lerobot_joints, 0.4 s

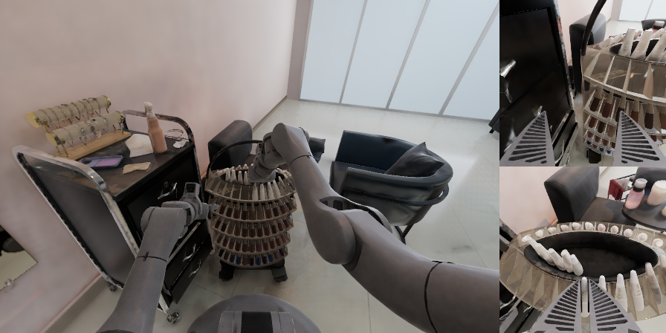R joints -28 17 -6 -65 14 -73 -21, 582 4 765, 55 15 -82, 14 -99 -8, 11. L joints 67 0 0 -103 1 55 1, 516 231 690, 77 2 -64, 1 -100 -1, 119. Base. Camera -115 23 1314, 83 1 -55, 1 -100 1
{"right_j1.pos": -28.1, "right_j2.pos": 17.0, "right_j3.pos": -5.7, "right_j4.pos": -65.3, "right_j5.pos": 13.6, "right_j6.pos": -73.1, "right_j7.pos": -20.5, "right_grip.pos": 9, "left_j1.pos": 67.0, "left_j2.pos": -0.5, "left_j3.pos": 0.3, "left_j4.pos": -103.0, "left_j5.pos": 0.7, "left_j6.pos": 55.5, "left_j7.pos": 0.9, "left_grip.pos": 99, "forward.pos": 0.0, "left.pos": 0.0, "turn_left.pos": 0.0}

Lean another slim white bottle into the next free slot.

{"right_j1.pos": -27.2, "right_j2.pos": 13.7, "right_j3.pos": -9.7, "right_j4.pos": -63.1, "right_j5.pos": 23.8, "right_j6.pos": -70.6, "right_j7.pos": -25.7, "right_grip.pos": 4, "left_j1.pos": 67.0, "left_j2.pos": -0.5, "left_j3.pos": 0.3, "left_j4.pos": -103.0, "left_j5.pos": 0.7, "left_j6.pos": 55.5, "left_j7.pos": 0.9, "left_grip.pos": 99, "forward.pos": -0.1, "left.pos": 0.0, "turn_left.pos": 0.0}
